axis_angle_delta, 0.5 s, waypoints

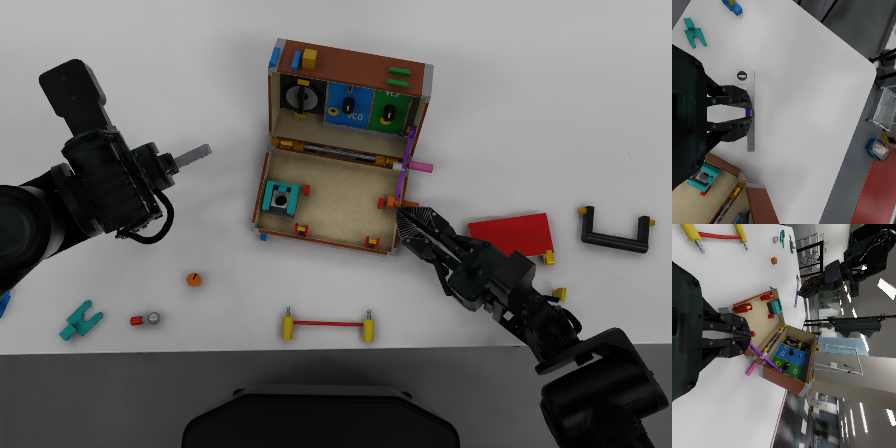R 461 -106 36, 65 69 -32, 73 -69 1, 0. L 501 241 73, 29 14 -95, 47 -89 1, 16. Camera 303 -1 843, 17 -1 -98, 2 -100 2

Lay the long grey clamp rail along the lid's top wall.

right position: -0.5 -0.2 -1.2; rotation: -0.50 0.86 -0.07 1.8
left position: 1.4 -7.2 2.6; rotation: 0.16 -0.89 -0.43 20.5; gripper: 0.0
